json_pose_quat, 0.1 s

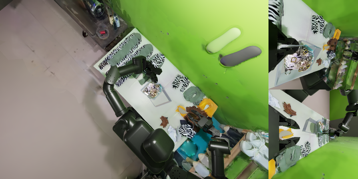R 414 -121 219, 2 82 -58, 100 -3 0, 36. L 410 278 130, -5 -69 -72, -98 -12 18, 3. Camera 134 285 1318, 6 7 -100, 72 -69 0
{"right": {"position": [0.414, -0.121, 0.219], "rotation": [0.322, -0.638, -0.617, -0.330], "gripper": 0.036}, "left": {"position": [0.410, 0.278, 0.130], "rotation": [0.306, 0.716, -0.589, 0.216], "gripper": 0.003}}

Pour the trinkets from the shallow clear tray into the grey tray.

{"right": {"position": [0.414, -0.122, 0.219], "rotation": [0.323, -0.637, -0.618, -0.330]}, "left": {"position": [0.444, 0.243, 0.130], "rotation": [0.304, 0.683, -0.631, 0.205], "gripper": 0.000}}
